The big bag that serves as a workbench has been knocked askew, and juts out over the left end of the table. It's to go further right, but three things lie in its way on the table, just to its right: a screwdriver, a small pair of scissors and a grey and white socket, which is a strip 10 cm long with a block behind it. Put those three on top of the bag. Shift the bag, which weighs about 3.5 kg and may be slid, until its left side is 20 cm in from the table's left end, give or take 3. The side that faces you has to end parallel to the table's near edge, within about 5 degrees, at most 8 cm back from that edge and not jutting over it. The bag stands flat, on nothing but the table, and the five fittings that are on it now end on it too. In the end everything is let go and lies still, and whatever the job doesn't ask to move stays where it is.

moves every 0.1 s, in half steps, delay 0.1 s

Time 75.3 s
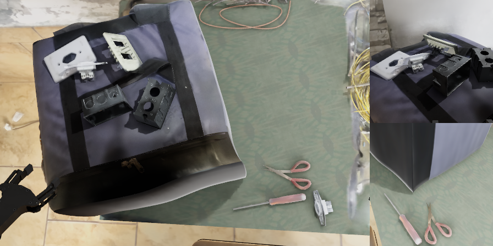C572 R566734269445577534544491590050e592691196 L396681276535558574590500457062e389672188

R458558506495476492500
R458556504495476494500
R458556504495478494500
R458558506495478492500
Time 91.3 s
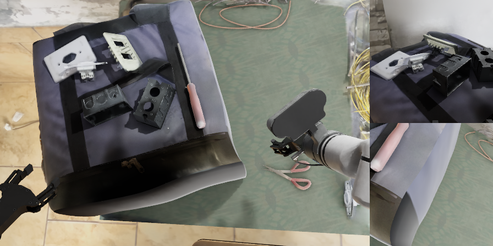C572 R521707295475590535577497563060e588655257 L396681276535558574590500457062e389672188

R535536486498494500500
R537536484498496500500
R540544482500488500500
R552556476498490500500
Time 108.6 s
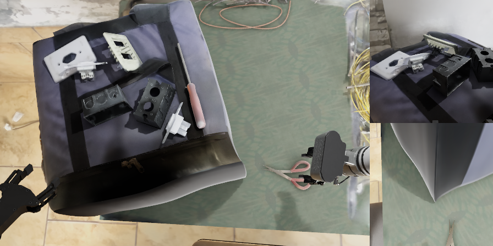C572 R533747283456589509522501597047e594684230 L396681276535558574590500457062e389672188

R531550491
R545560485498500500500
R541558488498498502500
R541560488498498504500
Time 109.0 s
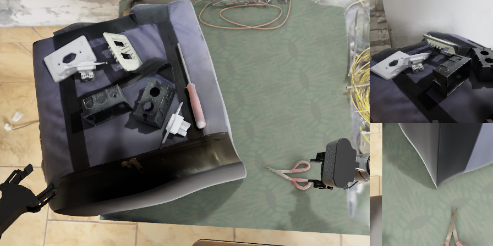C572 R540757282454589509518500598047e595686225 L396681276535558574590500457062e389672188

R533550488
R533550488498500502500
R531550489500496504500
R525538489
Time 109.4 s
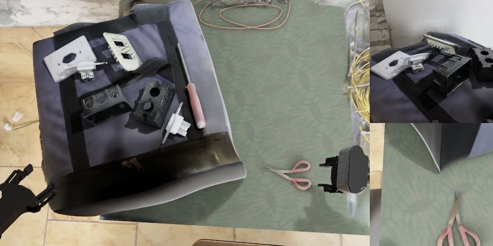C572 R547767280453588508515499599047e595687222 L396681276535558574590500457062e389672188

R519530492498500502500
R518528496500496502500
R518526496
R512520499500498504500
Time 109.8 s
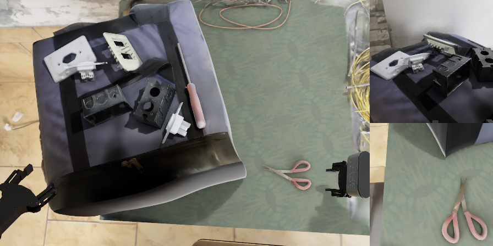C572 R551773278452587506513500599047e594688221 L396681276535558574590500457062e389672188

R510518499
R510514501500498502500
R504510502
R506510501
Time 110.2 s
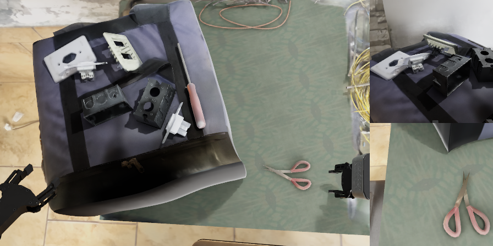C572 R553776278450587505511500599047e593688223 L396681276535558574590500457062e389672188

R504510500500498502500
R506508499
R502506502
R502504500500498502500
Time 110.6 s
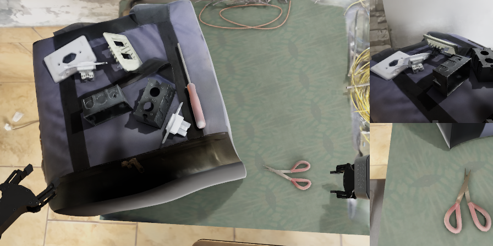C572 R555778277450586505510500600047e593688223 L396681276535558574590500457062e389672188

R500504502
hold
hold
hold
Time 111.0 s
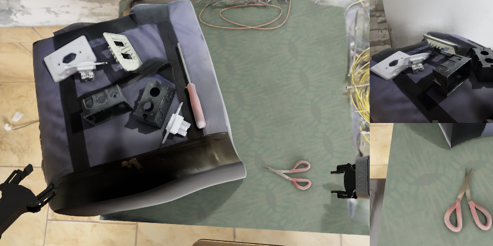C572 R555778277449586505509500600047e592688224 L396681276535558574590500457062e389672188

hold
R490506501
R480512502
R462524502
R448534503
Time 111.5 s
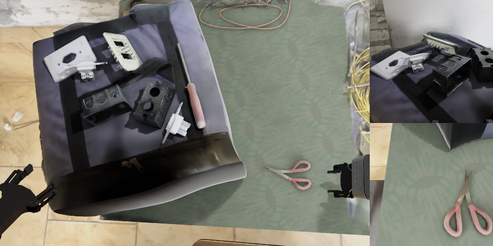C572 R551780278449586505509500600047e590690225 L396681276535558574590500457062e389672188

R442536504
R448532503
R468520501
R476518501
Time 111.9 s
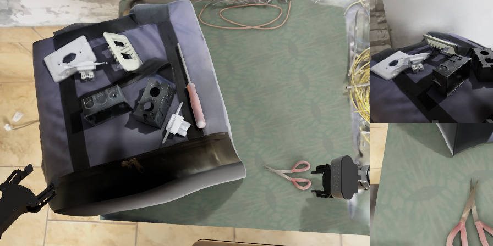C572 R541786279448586505509500600047e585693227 L396681276535558574590500457062e389672188

R478520502
R478518500
R486516501
R492518501
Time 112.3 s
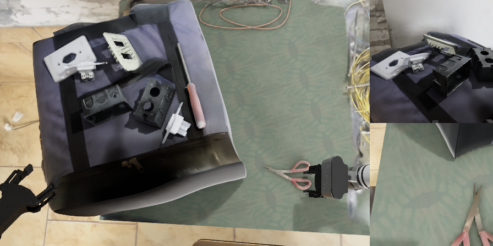C572 R538789279449586505509500600047e582694228 L396681276535558574590500457062e389672188

R494516499
R496510500
R496510500
R496510500
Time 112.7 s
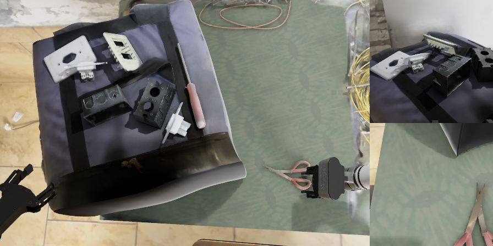C572 R537792279449586505509500600047e580694229 L396681276535558574590500457062e389672188

R496510500
R498508502
R498506502
R498506502
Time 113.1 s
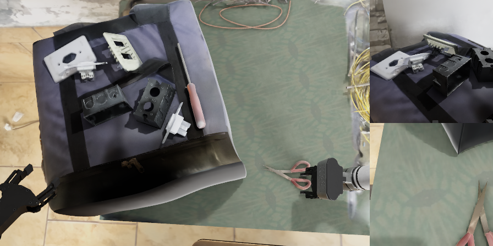C572 R537794279449586505509500600047e579695230 L396681276535558574590500457062e389672188

R500504502
hold
hold
hold
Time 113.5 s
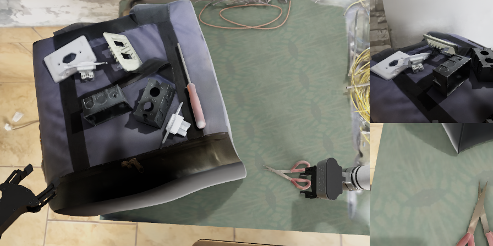C572 R536794279449586505509500600047e579695230 L396681276535558574590500457062e389672188

R500504502
R500508502
R498510500
R498510500
R500510500
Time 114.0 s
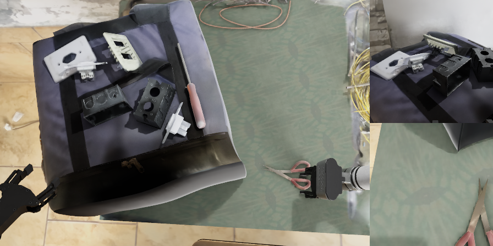C572 R537796279449586505509500600047e578695231 L396681276535558574590500457062e389672188

R500510500
R500510500
R500500500
R500500500
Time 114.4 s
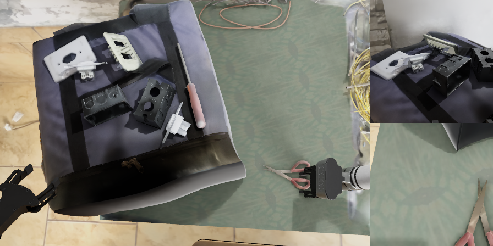C572 R536797280448585505509500600047e577695232 L396681276535558574590500457062e389672188

hold
hold
hold
hold
R502500500500500502460
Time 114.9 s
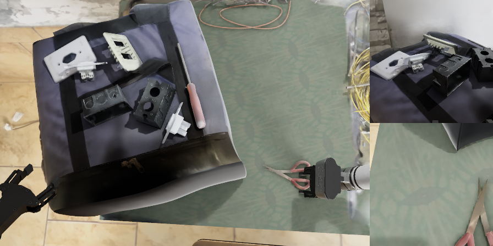C572 R536797280449586505509500600047e577695232 L396681276535558574590500457062e389672188

R502500500500500502460
R502500500500502500465
R500500500500500500470
R500500498500498500470
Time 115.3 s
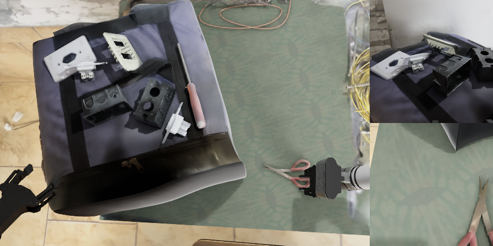C572 R536797280448586505509499600031e577695232 L396681276535558574590500457062e389672188

R500500500500500500470
hold
hold
hold
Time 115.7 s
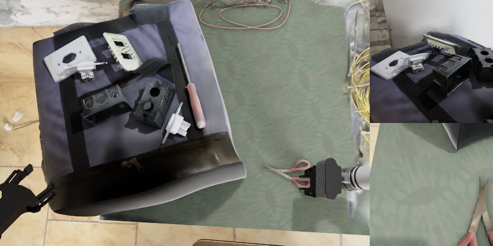C572 R536797280448585505509500600031e578695231 L396681276535558574590500457062e389672188

hold
R500486500
R500474500
R502448500
R504428498
R504406500
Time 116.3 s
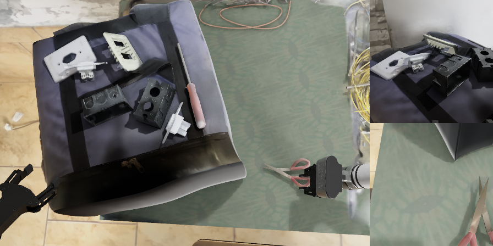C572 R535787280448585505510500600031e583694228 L396681276535558574590500457062e389672188

R506396497500496500490
R504390500
R502388502
R500388502502498502490
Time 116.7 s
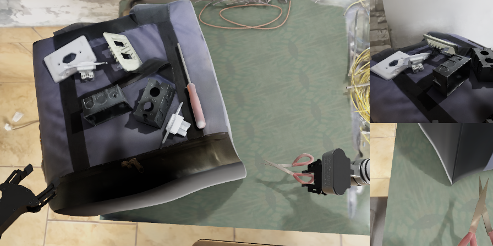C572 R535764280447585504509501600031e591689225 L396681276535558574590500457062e389672188

R502388500
R502388502502496500490
R498386502504494500490
R498386504
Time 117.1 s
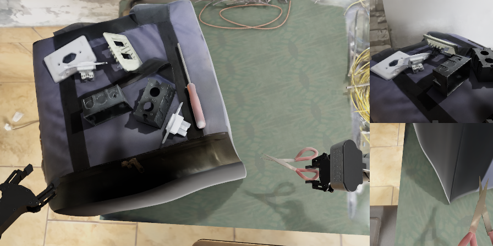C572 R534742279446584504508501600031e597681228 L396681276535558574590500457062e389672188

R498386502
R494388503502496500490
R488390503e505456544
R476394504502496502490e495456551
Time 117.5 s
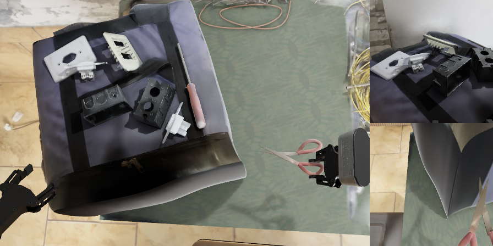C572 R533719280446584504508501600031e600672235 L396681276535558574590500457062e389672188

R462398504
R448402505
R437404509
R426418508502494502490
